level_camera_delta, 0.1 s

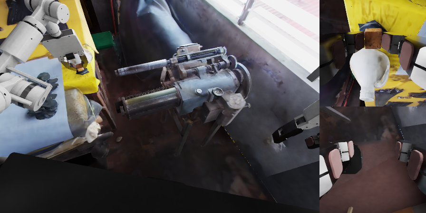R 503 553 215, 0 100 0, 98 0 -22, 101. L -525 672 769, -12 95 30, -92 1 -39, 39. Base. Head 10 56. Camera 722, 0 83 56, 100 0 0

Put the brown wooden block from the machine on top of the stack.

R500500500500500500500 L500503500500500500499 B500500500 E500500
